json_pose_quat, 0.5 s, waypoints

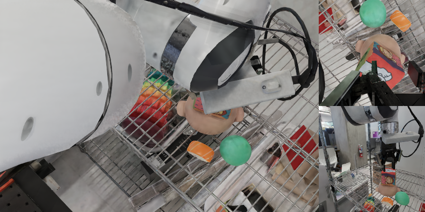R 680 -57 171, 7 1 -100, -85 53 -6, 52. Camera 338 -246 837, 32 33 -89, 71 -70 0
{"arm": {"position": [0.680, -0.057, 0.171], "rotation": [0.034, -0.485, 0.874, -0.015], "gripper": 0.052}}

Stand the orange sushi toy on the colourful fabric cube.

{"arm": {"position": [0.621, -0.085, 0.172], "rotation": [0.074, -0.743, 0.663, -0.057]}}
